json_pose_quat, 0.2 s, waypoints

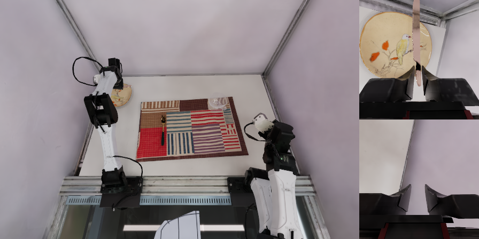R 190 -438 195, 73 -51 -47, 22 -47 85, 38. L 583 415 79, 34 48 -80, 90 7 43, 16. Camera -123 2 860, 51 3 -86, 0 -100 -3
{"right": {"position": [0.190, -0.438, 0.195], "rotation": [0.423, 0.804, 0.294, 0.297], "gripper": 0.038}, "left": {"position": [0.583, 0.415, 0.079], "rotation": [0.023, -0.606, -0.731, -0.312], "gripper": 0.016}}

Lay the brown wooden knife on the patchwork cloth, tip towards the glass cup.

{"right": {"position": [0.191, -0.438, 0.196], "rotation": [0.421, 0.804, 0.296, 0.297], "gripper": 0.037}, "left": {"position": [0.585, 0.415, 0.091], "rotation": [0.018, -0.602, -0.732, -0.320], "gripper": 0.000}}
